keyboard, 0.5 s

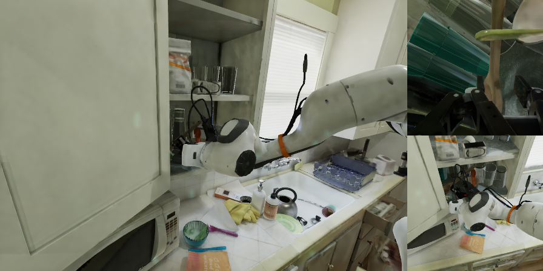R -93 245 645, -62 20 76, 52 83 21, 38. Camera 688, 1 27 96, 100 -5 0

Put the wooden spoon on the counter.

> a21 f5 w26
